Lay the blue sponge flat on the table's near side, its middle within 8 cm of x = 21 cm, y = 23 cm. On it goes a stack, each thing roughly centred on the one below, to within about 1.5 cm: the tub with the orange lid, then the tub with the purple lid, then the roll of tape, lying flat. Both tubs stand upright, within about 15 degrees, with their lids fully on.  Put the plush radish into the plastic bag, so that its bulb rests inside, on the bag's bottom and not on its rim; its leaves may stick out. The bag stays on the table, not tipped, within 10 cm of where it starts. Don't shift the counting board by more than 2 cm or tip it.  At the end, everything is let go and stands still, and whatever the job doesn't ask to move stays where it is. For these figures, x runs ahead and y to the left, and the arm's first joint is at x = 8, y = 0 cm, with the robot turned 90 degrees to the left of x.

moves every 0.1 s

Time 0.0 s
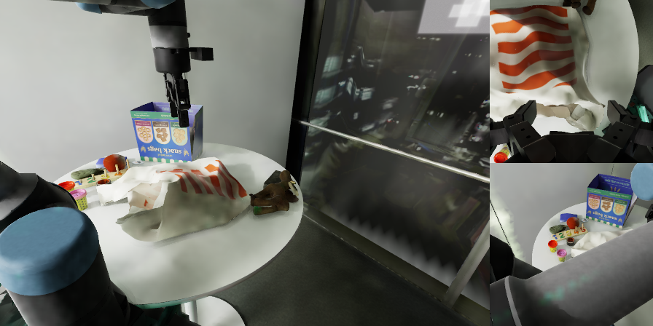C526 R462545393502600501545500411085

R494503505500494500500
R488507511500488500500
R472515524500474500500
R460523533500464500500
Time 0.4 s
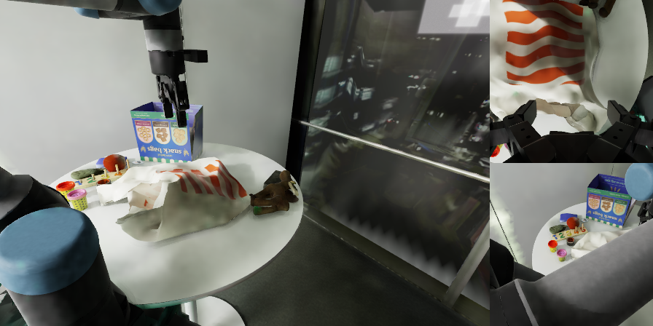C526 R456548399503600502563500422085

R449529541500454500500
R447530542500452500500
R446531543500451500500
R446531543500451500500
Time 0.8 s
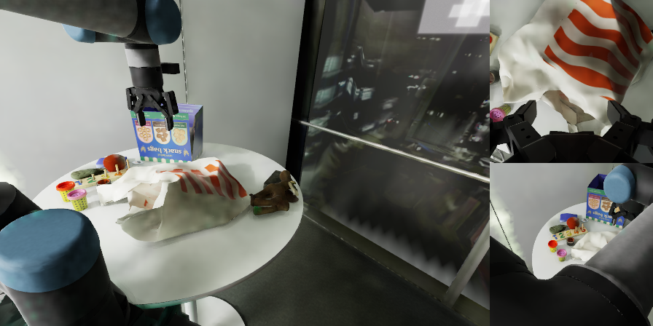C526 R437558415502600504596500472085

R446532542500451500500
R446531542500451500500
R446530543501451501500
R446529544501451501500
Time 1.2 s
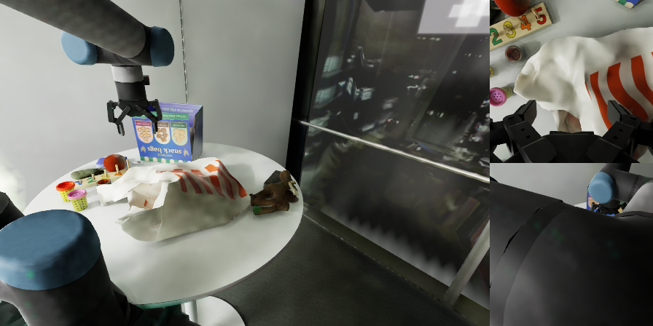C526 R417568431498600506594500534085

R446529543500451501500
R447529543500452500500
R447530543500451501500
R447531543500451501500
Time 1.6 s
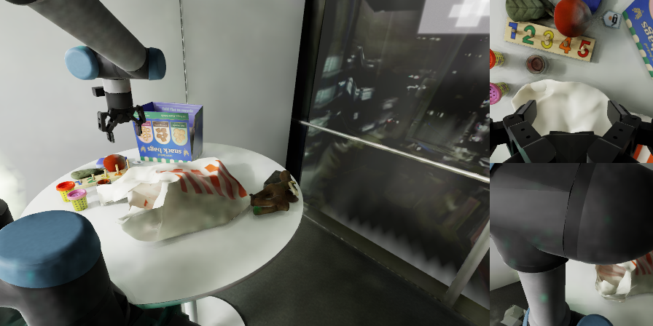C526 R398579447495600504556500583085

R447533543500451501500
R448535543500452501500
R452539540500456501500
R455541536499459501500
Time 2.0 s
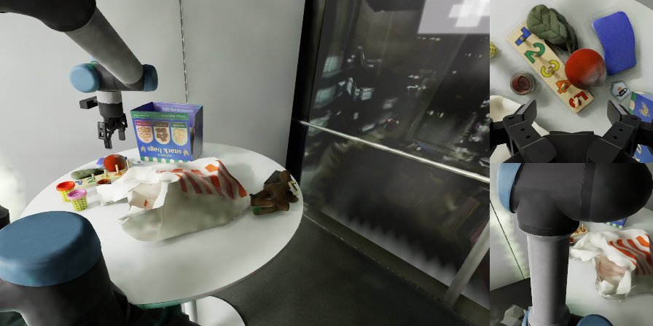C526 R380591463492600500500500600085

R470536523499473501500
R482529513499484501500
R495516503500495500500
R497508500
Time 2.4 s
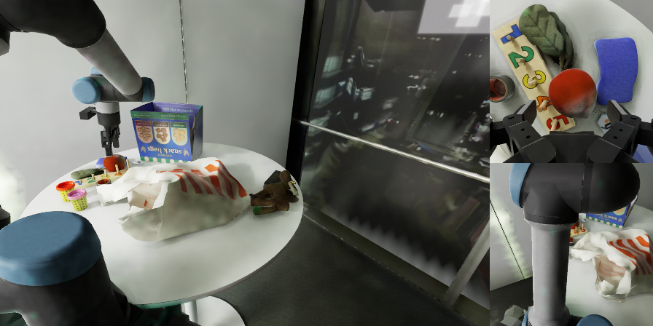C526 R374600468492600498480500598085

R499501498
R499502498
R500502498
R500501498
R500501498
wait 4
R498509500
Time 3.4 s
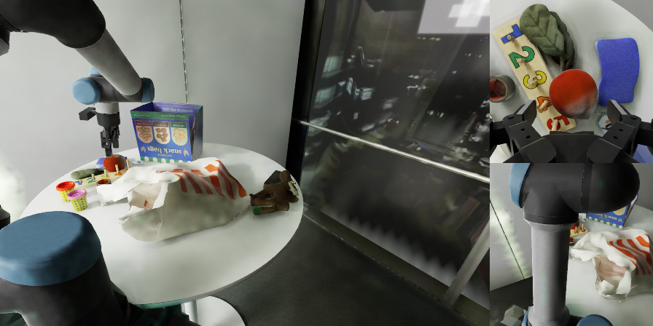C526 R373601468492600498480500598085

R497517500
R496529500
R496535500
R497534499
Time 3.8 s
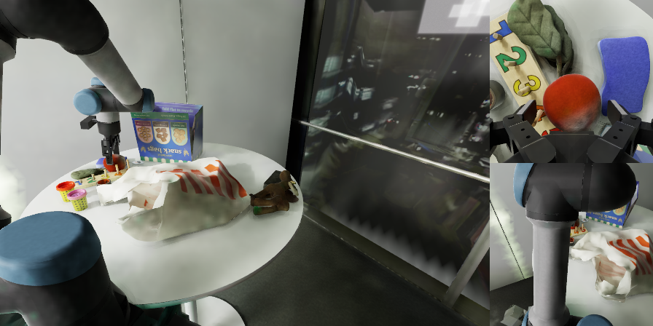C526 R372610468492600499480500598085

R498529499
R499516499
R499509499
R500501499499500500460
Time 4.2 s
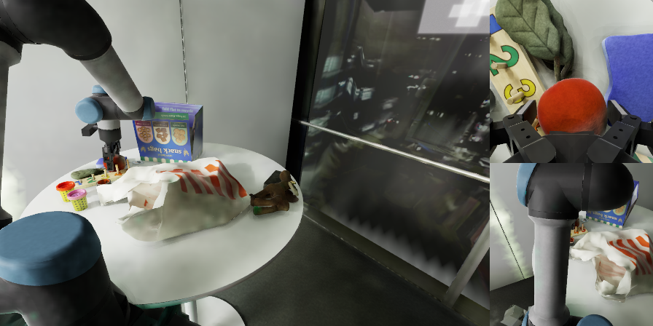C526 R372615468492600498480500598083

R500499500499500500460
R500499500499500500460
R500499501500500500460
R500499501500500500460
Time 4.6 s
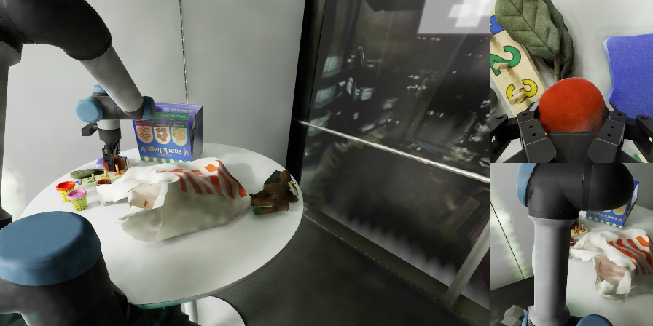C526 R372615467492600497480501598065

R500499502500500500460
R500499501500500500460
R500499502
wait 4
R500491500
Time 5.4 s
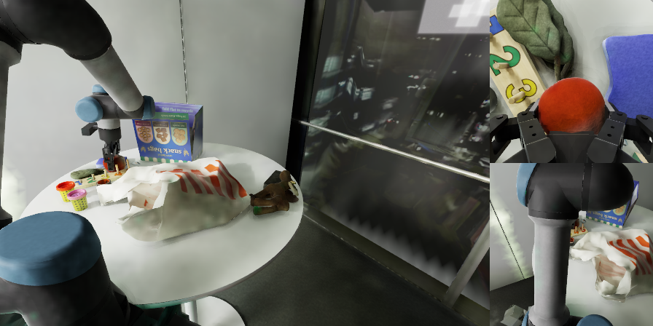C526 R372615467492600497480501598065

R500482500
R501459499501502501490
R501442497501503501490
R505435485502513502490
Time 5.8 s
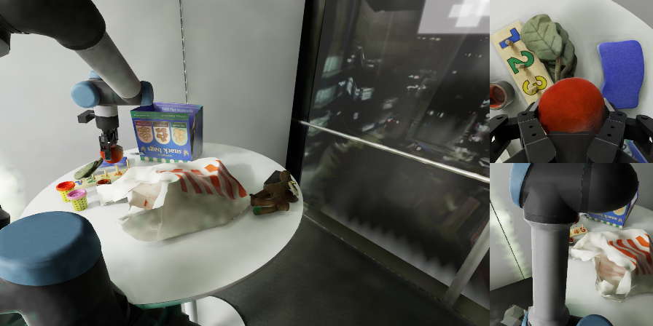C526 R372600466491600498483501599065

R509439474502522503490
R514456458504535505490
R517470449505541506490
R519484442507546505490
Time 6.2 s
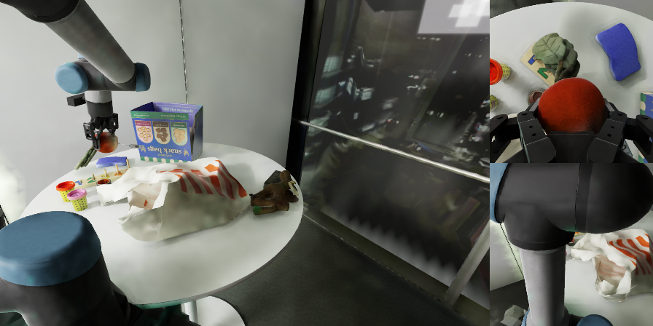C526 R377585451487599508526496596065

R519487442507546505490
R519490441507546503490
R520490441507546503490
R521490441508547501490
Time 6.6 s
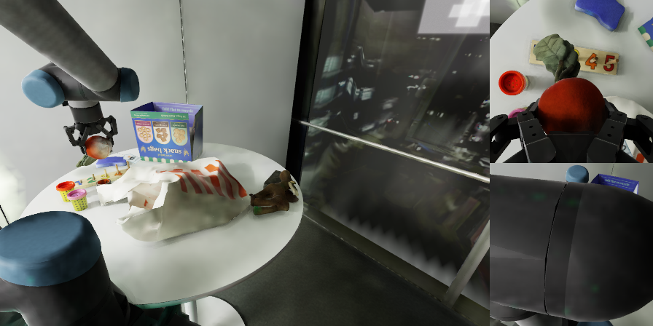C526 R383582433491597522571491570065

R520491441509547500490
R520492441508547499490
R520492441508547498490
R520492440507547497490
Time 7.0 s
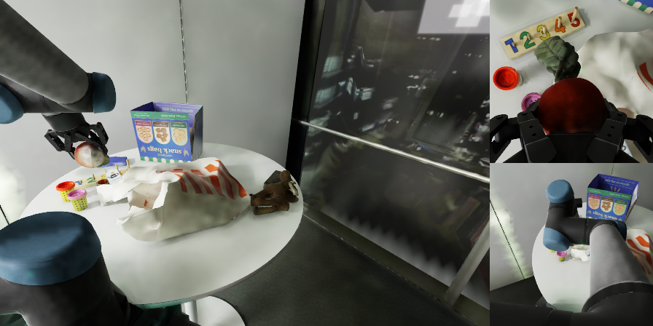C526 R392578409511594533598485509065

R520493439507547496490
R521496439505547495490
R521498439505547494490
R520504441504545493490
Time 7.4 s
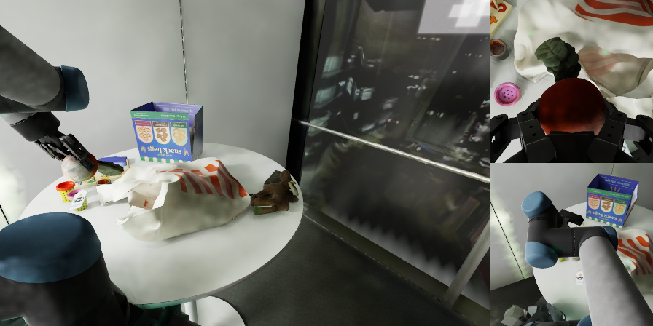C526 R399576387536590525584480450065

R518507444504543493490
R512512462502530495490
R507515477501518498490
R503511492500506499490
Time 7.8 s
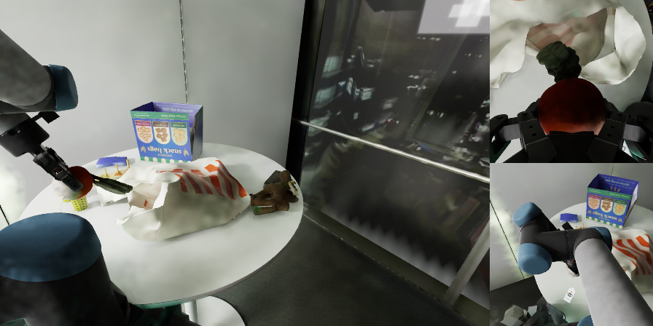C526 R403580374548587512561477424065

R501506496
hold
hold
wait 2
R507504504499499498490
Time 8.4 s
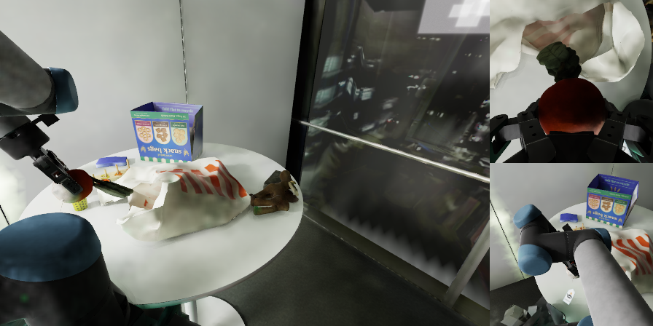C526 R404581374548587511560477423065

R515508508497498496490
R528515516495498492490
R536521521495499490490
R542525524496500489490
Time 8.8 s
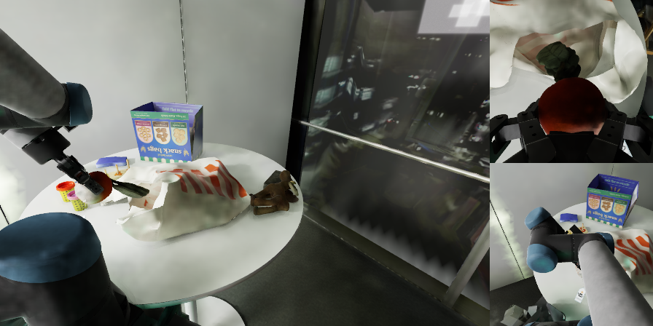C526 R414586380556582508559467426065

R542526523498500489490
R541526521500498490490
R540526519501497491490
R540526518502495492490
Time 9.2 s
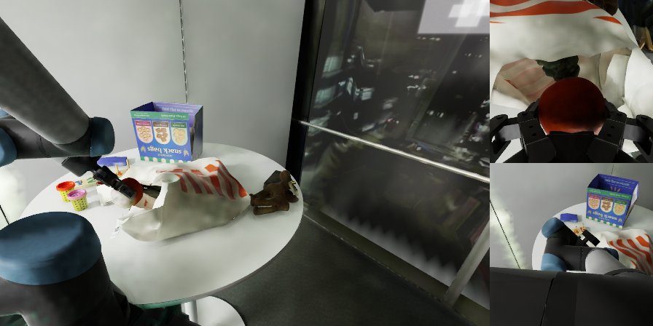C526 R428595389566575511556461427065

R539526517502495492490
R539526516503494493490
R538525516503495493490
R531520513503493495490
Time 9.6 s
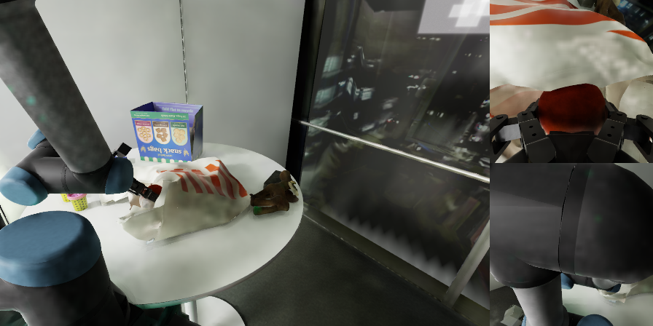C526 R442604396571568519558460429065

R523516509502491496490
R512508503500493499490
R505505499
R500500498499500500521
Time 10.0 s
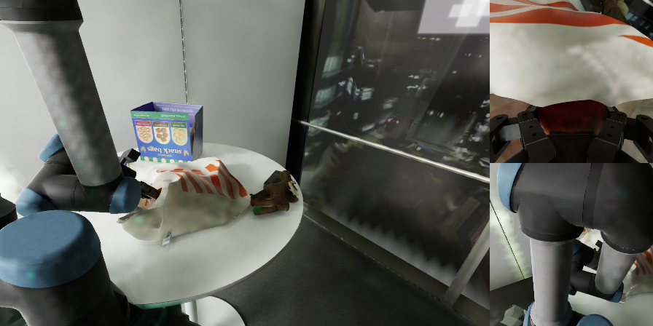C526 R446607398571566525562459433065

R499500498500500500521
R499500498500500500521
R500500499500500500513
hold
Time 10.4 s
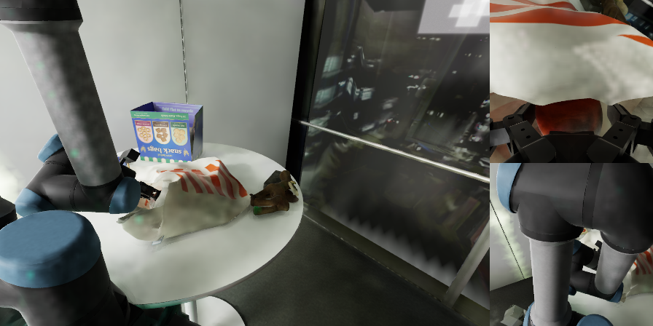C526 R446607398571566525562459433085

hold
hold
hold
hold
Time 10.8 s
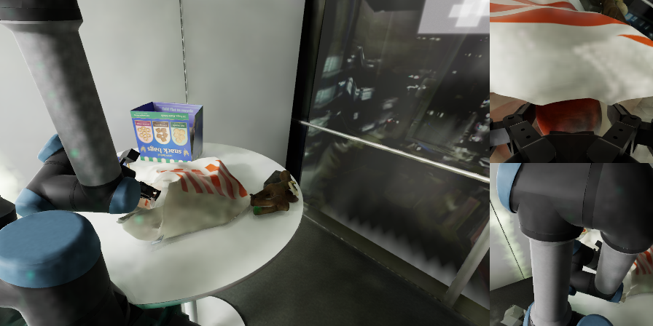C526 R446607397571566525562459433085

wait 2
R494495497
R488489495
R476477492
R468469491
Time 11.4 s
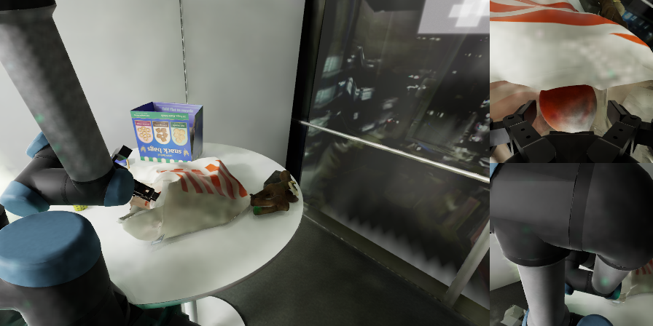C526 R442604395571566524562458434085

R461464494501501501500
R459465498
R458473515499503505500
R457481529497505507500
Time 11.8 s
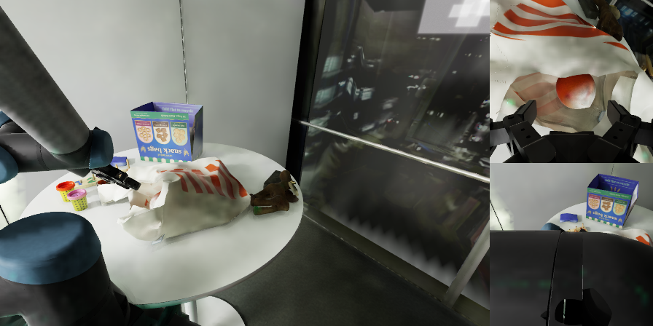C526 R426592395569569521561459433085

R458492548496508511500
R457498556496509513500
R458502562496510515500
R457503562496510515500
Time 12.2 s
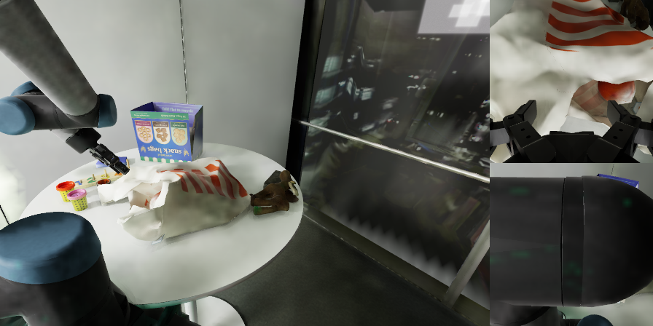C526 R410591415559580509560465428085

R458503562497511515500
R457503562498511515500
R458502562499512515500
R458502562500512515500
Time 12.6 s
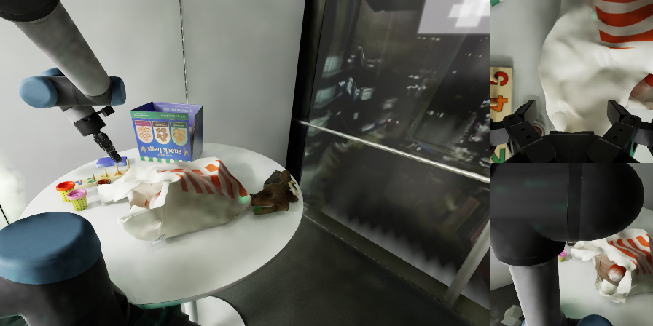C526 R395593437543590499555474421085

R458503562501513516500
R458503562501512516500
R458505562502513516500
R458507562502513516500
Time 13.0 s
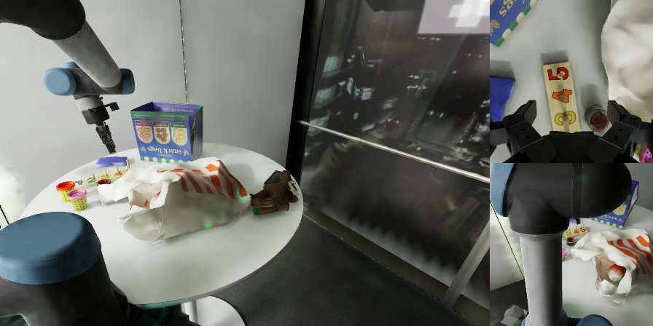C526 R379595459523597495545485412085

R458512561504514515500
R459515561504514515500
R463523555505513513500
R467529550504511512500
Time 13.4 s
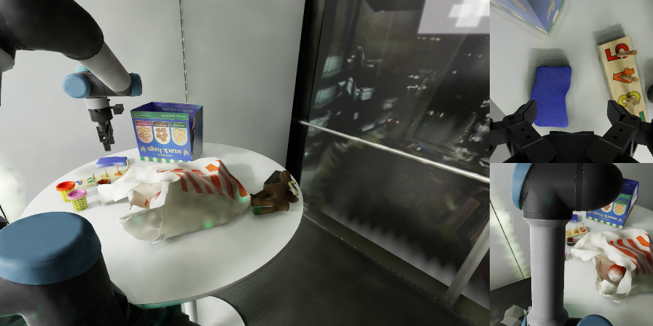C526 R365601480505600498531496405085

R479528531503507507500
R489524517502504504500
R497512505
R498506503
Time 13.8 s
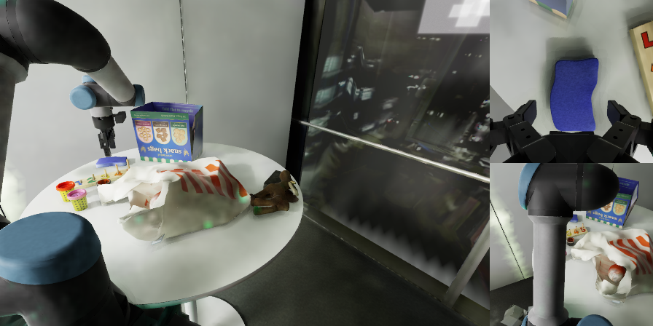C526 R361609486500600500527500404085

hold
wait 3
R500509501
R500519502
R500526501
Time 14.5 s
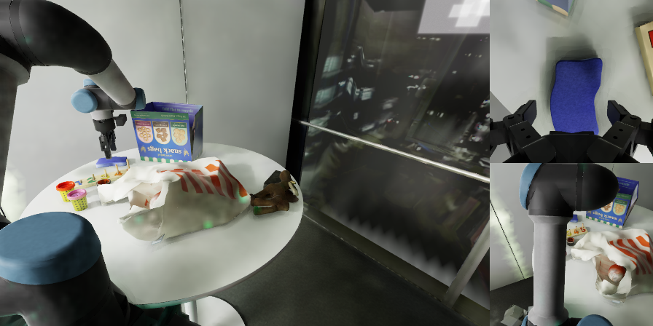C526 R360612487500600500526500404085

R500526500
R500517499
R500508499
R500501498499500500460
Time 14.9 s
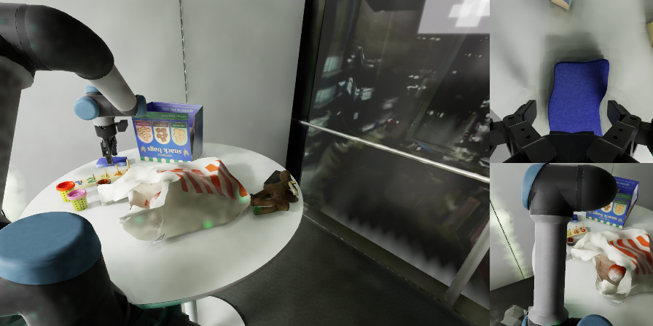C526 R360618487500600500526500404083

R500499498499500500460
R500499499499500500460
R500499500500500500460
R500498501500500500460
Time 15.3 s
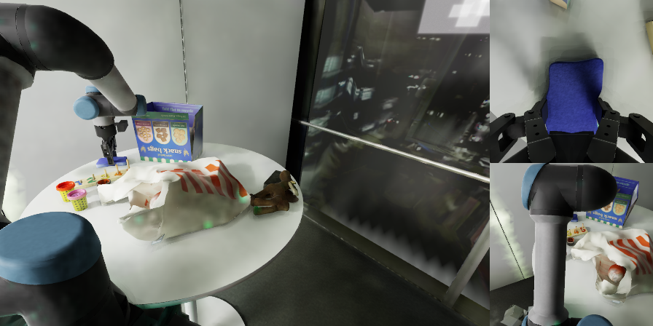C526 R360618487500600499526500404054

R500499500500500500460
R500499500500500500460
hold
hold
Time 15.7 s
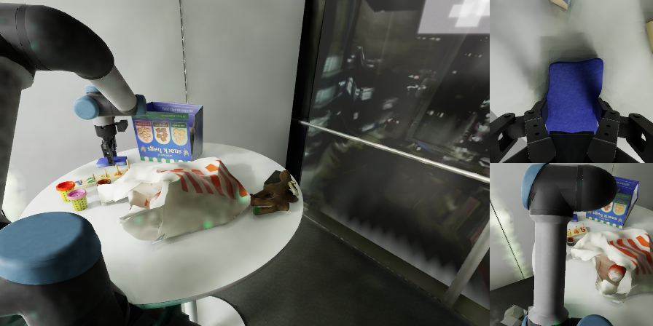C526 R360618487500600500526500404054

R501491498
R501482497
R504465484
R507455471
